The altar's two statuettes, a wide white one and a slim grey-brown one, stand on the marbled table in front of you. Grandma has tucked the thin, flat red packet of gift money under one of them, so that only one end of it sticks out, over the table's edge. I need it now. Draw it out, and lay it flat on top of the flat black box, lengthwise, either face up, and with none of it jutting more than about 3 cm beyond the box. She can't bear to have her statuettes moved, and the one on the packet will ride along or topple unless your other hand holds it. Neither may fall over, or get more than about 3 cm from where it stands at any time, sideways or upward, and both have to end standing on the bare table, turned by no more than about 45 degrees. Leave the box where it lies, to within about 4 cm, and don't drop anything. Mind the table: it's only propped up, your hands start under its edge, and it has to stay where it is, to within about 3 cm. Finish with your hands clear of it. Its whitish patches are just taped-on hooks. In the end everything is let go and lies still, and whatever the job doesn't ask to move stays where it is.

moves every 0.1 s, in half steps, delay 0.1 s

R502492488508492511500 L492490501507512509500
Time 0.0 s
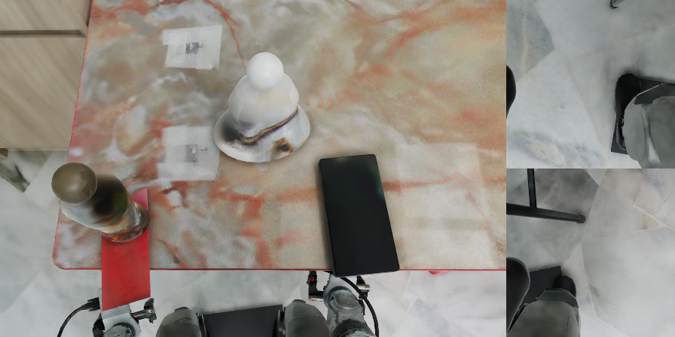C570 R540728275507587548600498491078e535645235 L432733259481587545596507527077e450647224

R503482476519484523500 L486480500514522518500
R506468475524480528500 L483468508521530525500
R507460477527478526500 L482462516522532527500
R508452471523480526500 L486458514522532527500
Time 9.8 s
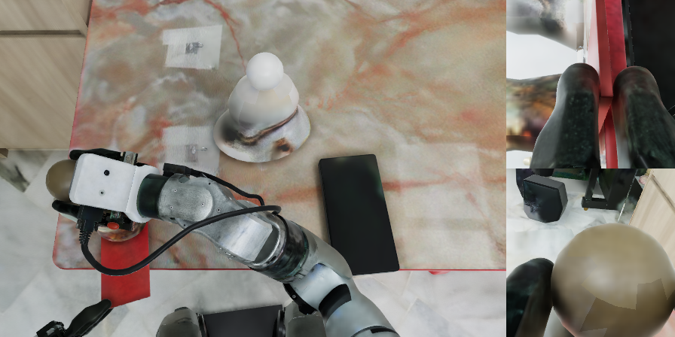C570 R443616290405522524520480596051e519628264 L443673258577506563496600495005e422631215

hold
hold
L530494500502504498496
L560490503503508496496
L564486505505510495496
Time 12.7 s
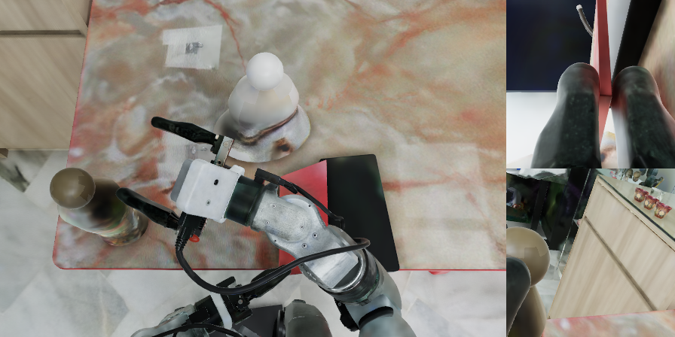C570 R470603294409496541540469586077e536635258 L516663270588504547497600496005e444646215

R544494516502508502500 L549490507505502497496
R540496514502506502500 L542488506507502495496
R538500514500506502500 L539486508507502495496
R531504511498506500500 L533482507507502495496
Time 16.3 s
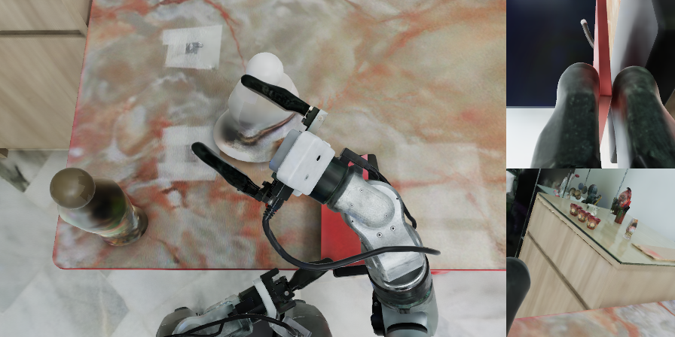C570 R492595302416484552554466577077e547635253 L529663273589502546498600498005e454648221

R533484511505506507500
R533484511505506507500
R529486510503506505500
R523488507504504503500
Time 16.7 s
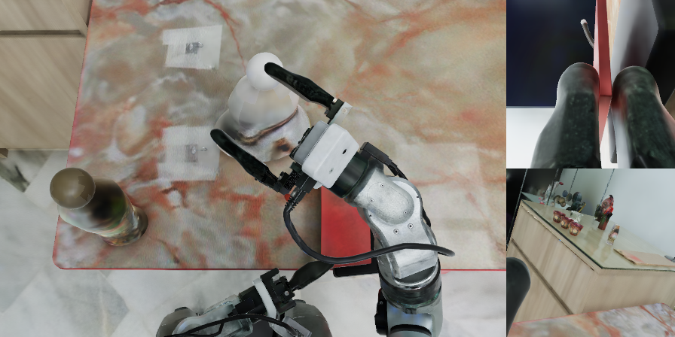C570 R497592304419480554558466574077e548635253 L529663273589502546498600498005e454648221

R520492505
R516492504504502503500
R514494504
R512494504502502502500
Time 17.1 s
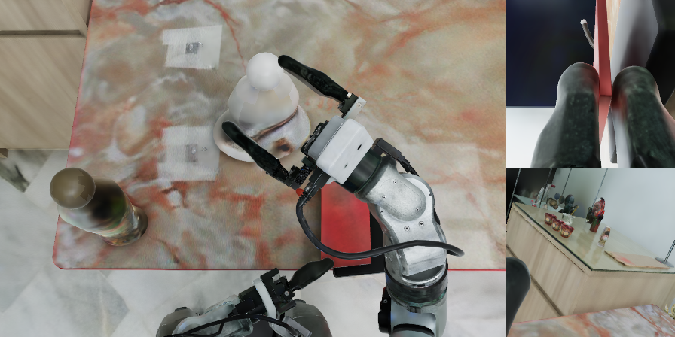C570 R499591305419478555559466573077e549634253 L529663273589502546498600498005e454648221

R512496504
R512496504502502502500
R510496501
R506498501
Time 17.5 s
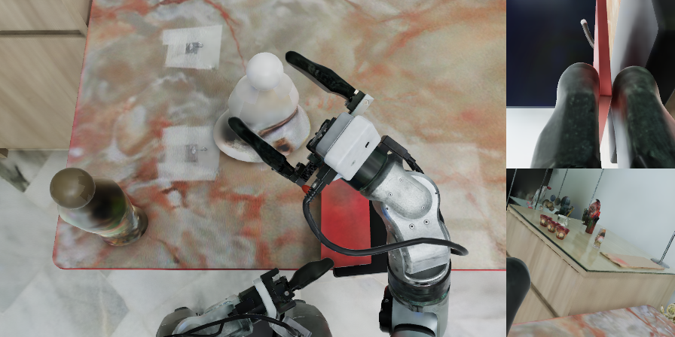C570 R501590305420477556560466572077e549634253 L529663273589502546498600498005e454648221

hold
hold
hold
L500508500
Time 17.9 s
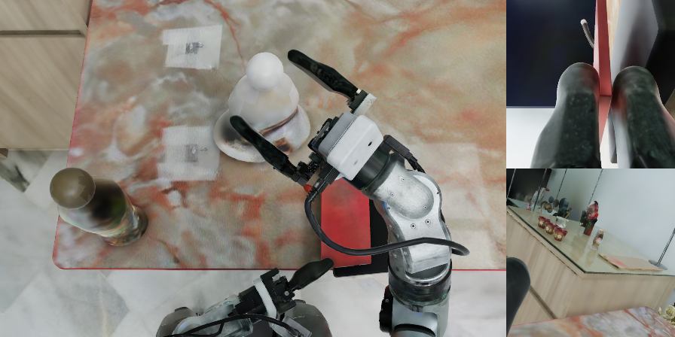C570 R501590305420477556560466572077e549634253 L529663273589502546498600498005e454648221

L498518500
L498518500
L498512500
L500504500500500500520
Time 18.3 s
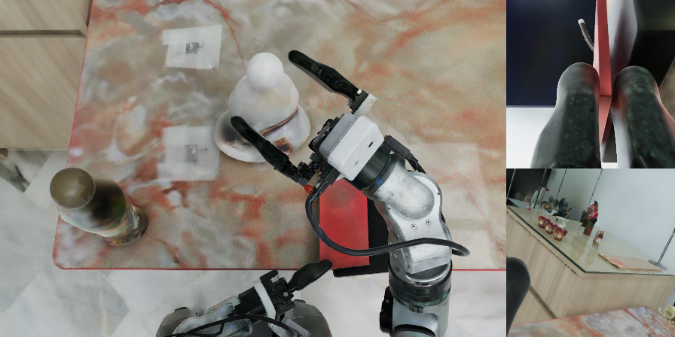C570 R501590305420477556560466572077e549634252 L528666272589502546499600498005e455648221

L500502500502500500520
L500500502502500500514
hold
hold
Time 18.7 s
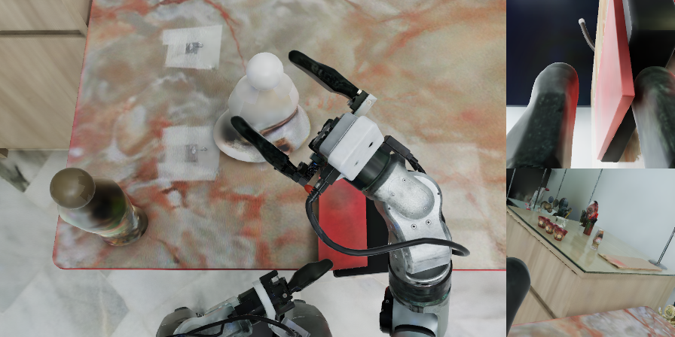C570 R501590305420477556560466572077e549634252 L528666272589502546499600498023e454648221

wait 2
L479500491
L458500482
L445470478500502500524
L444440484499500496524
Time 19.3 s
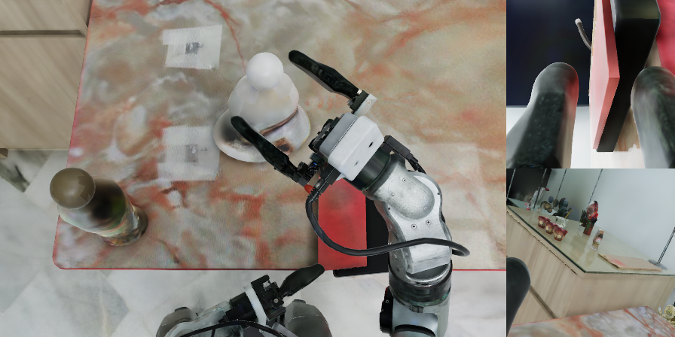C570 R501590305420477556560466572077e549634252 L522666269589504545496600498033e450647218

L452408497501500496540
L462390509501500496533
L478420511501500496519
L489460505499500496505
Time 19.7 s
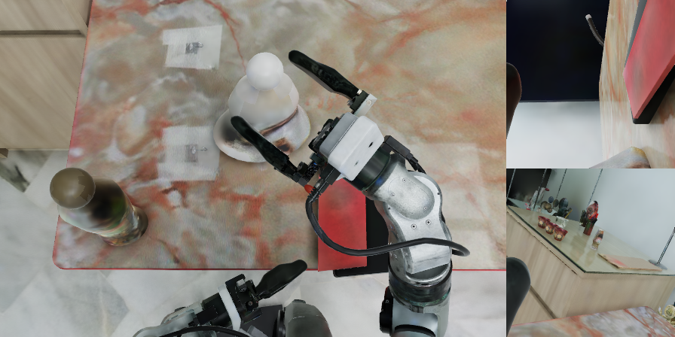C570 R501590305420477556560466572077e549634252 L515651270589502545498600499076e442645215

L496492501
L496498501
L496500501
L496500501
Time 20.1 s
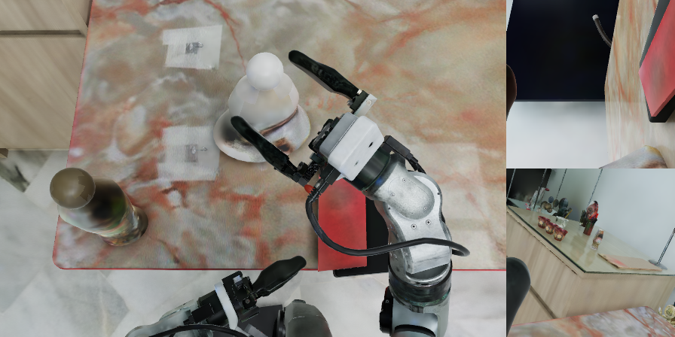C570 R501590305420477556560466572077e549634252 L515650270589502545498600499077e442645215

hold
hold
hold
hold
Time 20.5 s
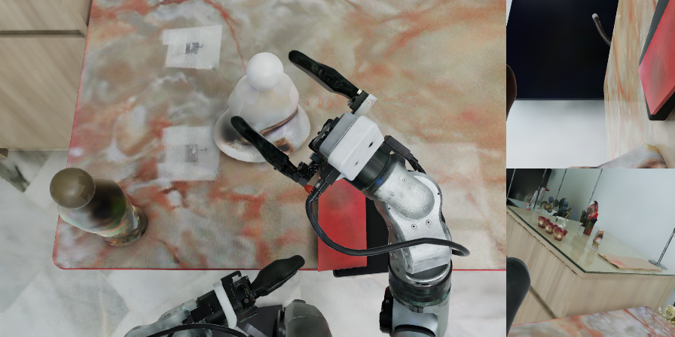C570 R501590305420477556560466572077e549634252 L515650270589502545498600498077e441645215

hold
hold
hold
hold
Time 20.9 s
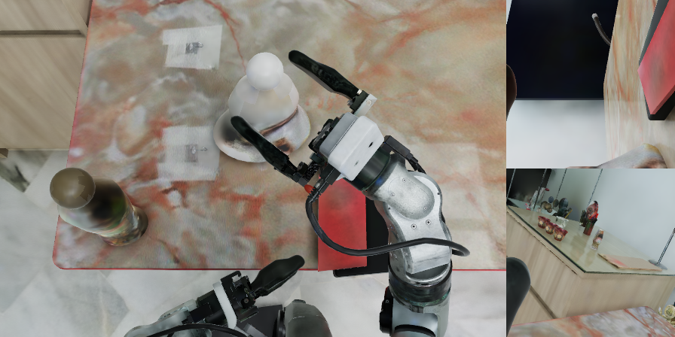C570 R501590305420477556560466572077e549634252 L515650270589502545498600498077e441645215

hold
hold
hold
hold
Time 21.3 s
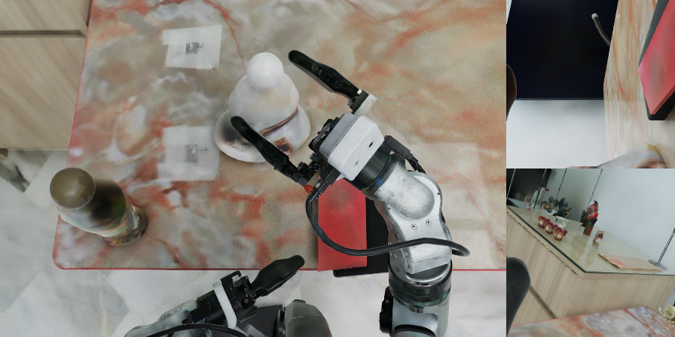C570 R501590305420477556560466572077e549634252 L515650270589502545498600498077e441645215

hold
hold
hold
hold
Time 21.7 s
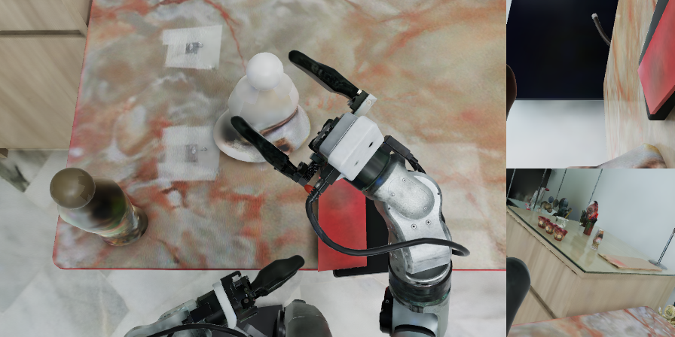C570 R501590305420477556560466572077e549634252 L515650270589503545498600498077e441645215

done
